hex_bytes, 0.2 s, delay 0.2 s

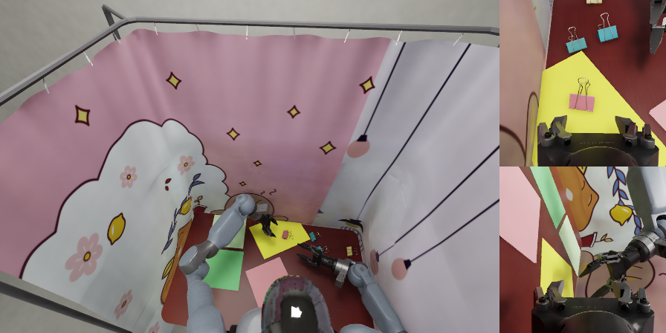R 229 1186 496, -85 18 50, -1 -95 32, 70. L 127 1224 622, 56 82 -7, -19 5 -98, 72. Camera 1301, -1 74 67, 100 2 0

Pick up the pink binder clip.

8017F481A83B83577C53983A7A28527907CB8584DD
